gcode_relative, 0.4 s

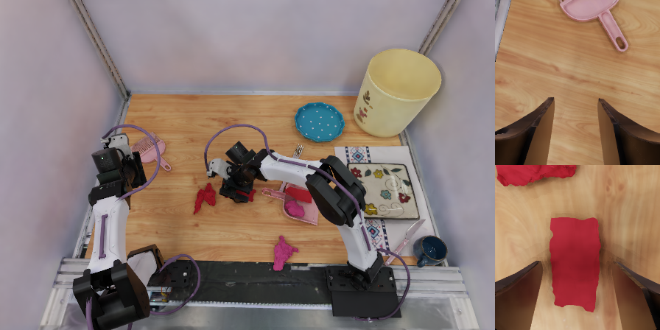R 281 72 23, 5 49 -87, 99 -11 0, 71. L 271 390 148, 73 19 -66, 26 -97 0, 43. Camera -166 12 966, 51 3 -86, 2 -100 -2

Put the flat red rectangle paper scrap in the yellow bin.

T1 G91 G1 X-0.3 Y-0.2 Z-0.5 A-0.2 B0.0 C0.1 S55.7
T2 G91 G1 X0.0 Y0.0 Z0.0 A0.0 B0.0 C0.0 S42.1
